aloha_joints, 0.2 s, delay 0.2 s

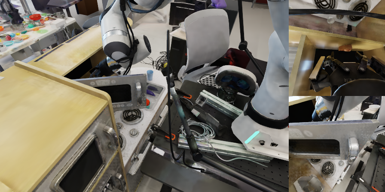R joints 24 36 -16 -109 149 157 -149, 713 109 276, 76 27 -59, -34 94 0, 86. Camera 186 539 769, 34 -64 -69, -88 -47 0
[0.418, 0.635, -0.278, -1.903, 2.595, 2.744, -2.598, 0.98]

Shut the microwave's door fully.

[0.447, 0.271, -0.318, -2.288, 2.366, 2.788, -2.536, 0.98]
